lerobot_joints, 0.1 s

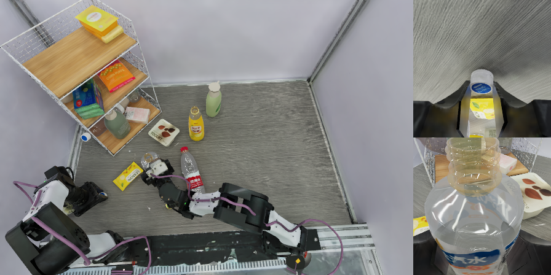R joints 69 133 72 59 39 0, 299 199 100, 86 51 -2, 51 -86 1, 56. L joints 37 87 43 -46 0 -90, 198 412 25, 0 -1 -100, 79 61 0, 29. Camera -1 3 922, 44 -2 -90, -5 -100 0
{"right_j1.pos": 69.3, "right_j2.pos": 132.8, "right_j3.pos": 72.0, "right_j4.pos": 59.2, "right_j5.pos": 38.8, "right_j6.pos": 0.1, "right_grip.pos": 64, "left_j1.pos": 37.2, "left_j2.pos": 87.1, "left_j3.pos": 42.7, "left_j4.pos": -46.0, "left_j5.pos": 0.2, "left_j6.pos": -90.0, "left_grip.pos": 33}

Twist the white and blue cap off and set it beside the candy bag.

{"right_j1.pos": 69.2, "right_j2.pos": 132.8, "right_j3.pos": 71.6, "right_j4.pos": 58.9, "right_j5.pos": 38.4, "right_j6.pos": 0.2, "right_grip.pos": 100, "left_j1.pos": 37.2, "left_j2.pos": 87.1, "left_j3.pos": 42.7, "left_j4.pos": -46.0, "left_j5.pos": 0.2, "left_j6.pos": -90.0, "left_grip.pos": 68}
